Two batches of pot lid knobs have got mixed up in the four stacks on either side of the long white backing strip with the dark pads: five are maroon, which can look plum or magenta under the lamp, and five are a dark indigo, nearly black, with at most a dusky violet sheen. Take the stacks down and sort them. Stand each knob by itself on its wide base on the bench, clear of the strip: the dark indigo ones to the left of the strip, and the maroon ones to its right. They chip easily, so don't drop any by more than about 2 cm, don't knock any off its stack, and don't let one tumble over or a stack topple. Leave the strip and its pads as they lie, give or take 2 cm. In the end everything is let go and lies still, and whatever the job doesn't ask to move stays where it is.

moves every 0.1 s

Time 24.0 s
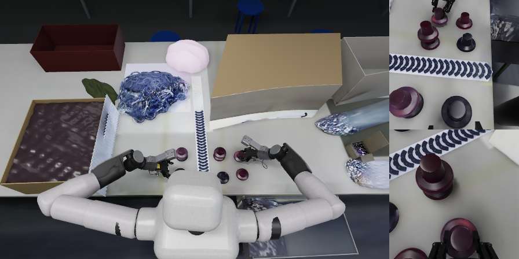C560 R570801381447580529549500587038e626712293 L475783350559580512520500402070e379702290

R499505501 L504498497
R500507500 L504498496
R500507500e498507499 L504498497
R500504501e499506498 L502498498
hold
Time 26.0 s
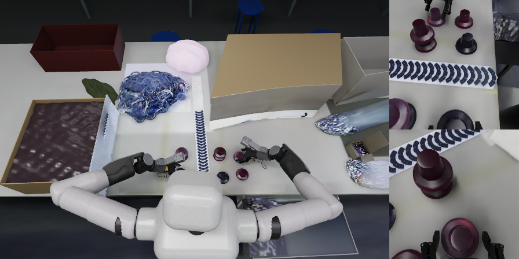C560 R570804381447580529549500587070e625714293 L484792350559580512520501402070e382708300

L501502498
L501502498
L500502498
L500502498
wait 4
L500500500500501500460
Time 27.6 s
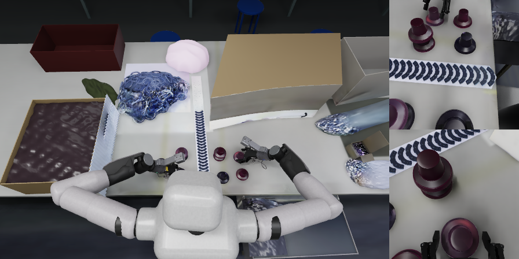C560 R570804381448580529549500587070e625714293 L484792349559580511519499402038e382707299

R490480499 L495483498500502500490
R484475500 L483484497501504500490
R480476499 L472490493501506500490
R478479499 L464498492500505501490
R478481499501501500500 L463502492500505501490
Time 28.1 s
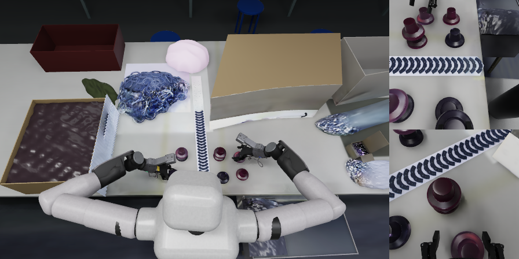C560 R561793380448580529549500587070e626712292 L473787346560580505509500400038e379702291

R479483499 L465507491500505500490
R479484498 L465511491500505500490
R481487499 L470518491500505500490
R483490499 L477521493500504501490
R488493499 L485518493499503501490
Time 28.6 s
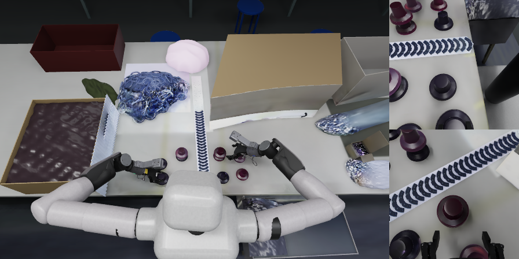C560 R553787379448580530550500587070e626711293 L459793343560580500499501400038e377701285

R490494500 L491515496
R491494500 L495515497499502500490
R491494500 L497514497
R493496500 L498511497499502500490
R495497501 L498507497
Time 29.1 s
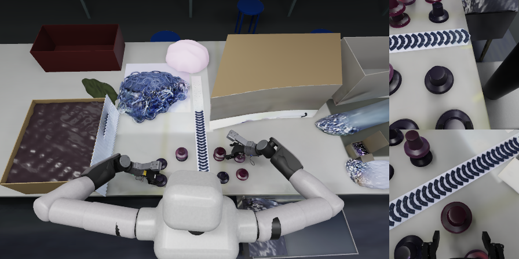C560 R549785379448580530550500587070e626712294 L456799342560580498496500400038e378702287

R496497501 L499507498
R495497500 L500508498
R493497500 L500509498
R493496500 L500509498
R495497501 L500507498
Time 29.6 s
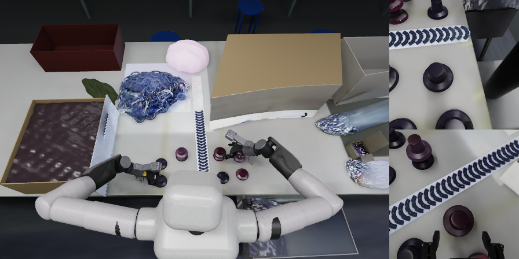C560 R547783379448580530550500587070e625712294 L456802342560580498496500400038e378703288

R498499501 L500503498
hold
hold
hold
R494508503 L500501499500500500533
R489515505 L500501499500500500533
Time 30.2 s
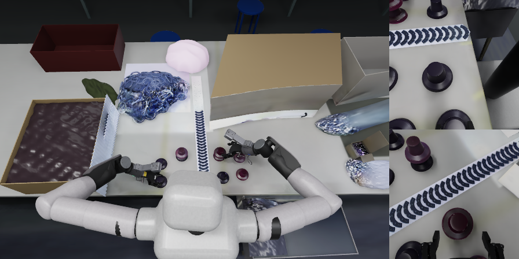C560 R545784380448580531550499587070e625713296 L456803342560580498496500400054e378703289

R488518504 L500501500500500500525
R494511502 L500500500500500500507
R496509502
R496509503
R494510502
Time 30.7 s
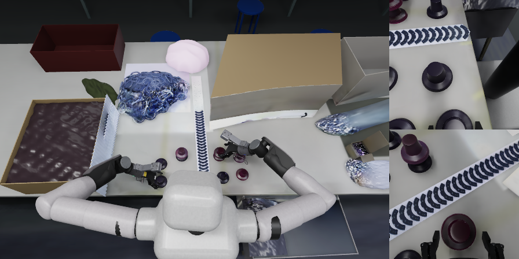C560 R542789382448580530550500587070e622716299 L456803342560580498496500400070e378703289

R495509501
R496509501
R497508501
R497508502
R497507501
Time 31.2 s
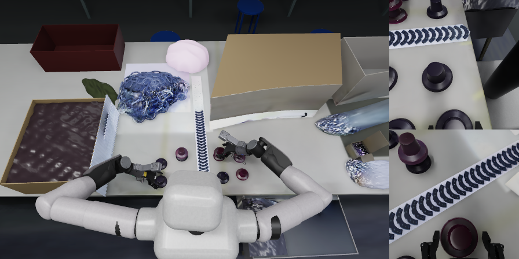C560 R540792383448580530550500587070e621718301 L456803342560580497496500400070e378703289

R499505500
R500503500
R501502500
R501502499
R501502499
R501502499
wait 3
R500500500500500500460
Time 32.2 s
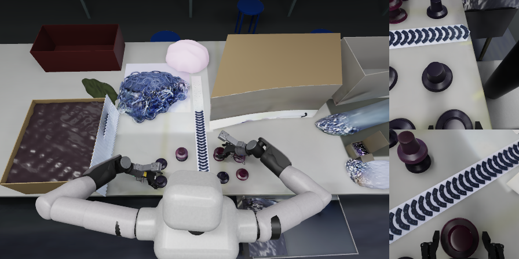C560 R539793383448580530550500587063e621719301 L456803342560580497496500400070e378703289

R500500500500500500460
R500500500500500500465
R500500500500500500484
R500500500500500500485
R500500500500500500485
R500491502500501500490 L506490501
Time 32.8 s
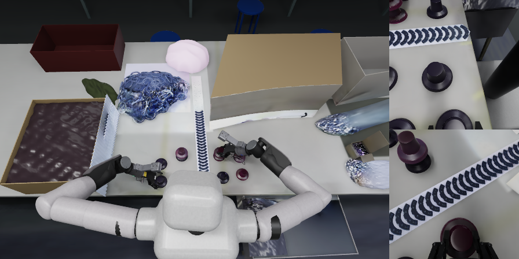C560 R540793383448580530550500587038e621719301 L456802342560580497496499400070e378703289

R500482503500502500490 L511479501500498500500
R499478514501504500490 L523476504
R499480523501505500490 L530481505501498499500
R499488528501505501490 L536486505501498499500
R499494529501505501490 L537490505501498500500
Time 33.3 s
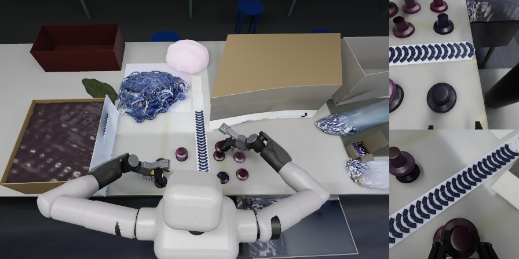C560 R541787391451580534556500583038e619718305 L469795343560580501502500400070e379703291

R499500527501505500490 L539493504500498499500
R498502527501505500490 L539495504
R499504524500505501490 L538497503500499499500
R499505523500504501490 L538498502500498500500
R499506521501504500490 L538499501500498500500
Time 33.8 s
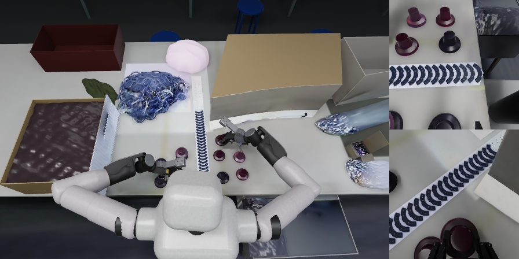C560 R542790403454580538563500577038e614722311 L487793345560580504507500400070e384709302

R498507519501504500490 L539499502e514521523
R498510516500504500490 L539499502500499499500e516523522
R498511514500503501490 L539499503500497499500
R498512510500503501490e491512503 L538500502
R499513508e491512502 L539499502500498499500
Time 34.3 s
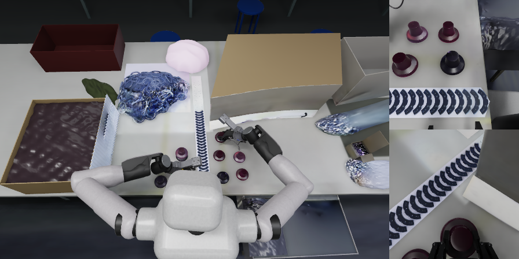C560 R542795410456580541568499573038e610726314 L506793346559580507511500401070e393719314

R498513505500503500490 L538499503
R498512504500503500490 L538500502499498499500
R497511502 L538500503499497499500
R498510502500502501490 L538499502
R499506501 L524499500
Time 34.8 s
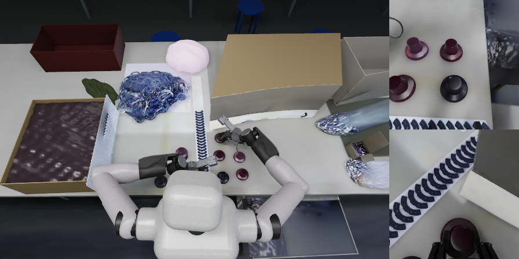C560 R542801412458580543571499571038e607729315 L523793347560580509515500401070e406728323

R498504500 L520499501500499500500
R498502502 L520501503
R498503501 L523499501500499499500
R499503500 L516500501
R498503500 L513500499
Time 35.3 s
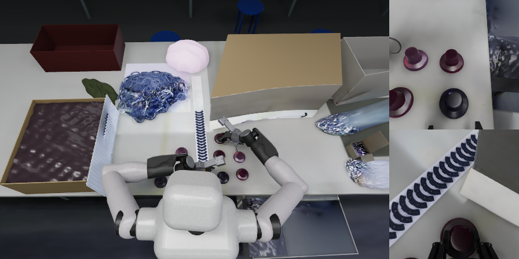C560 R542803412458580543571500570038e607730314 L532793348559580510517500401070e414732326

R499502500 L511500501500499500500
R498501500 L510500501
R499501501 L509500500
R499501501 L508500500499499500500
R498501500 L508500500
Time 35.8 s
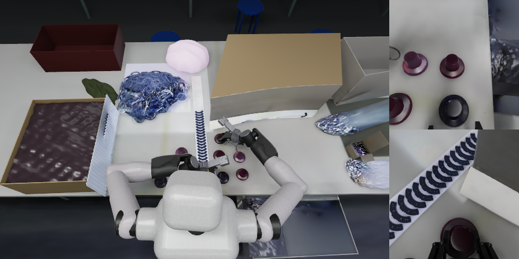C560 R542804412458580543571500570038e606730315 L536793348559580511518500402070e418734327

R498501500 L509500500
L506500500e504497504
L502500500e501496503
hold
hold
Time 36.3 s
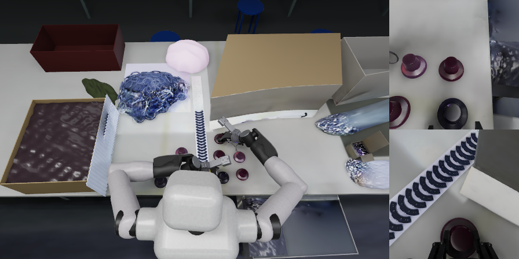C560 R542804412458580543571500570038e606730315 L538793348559580511519500402070e420734328

hold
hold
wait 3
R500500500500500500533 L506508502
R500500500500500500533 L511514503
R500500500500500500525 L512516501
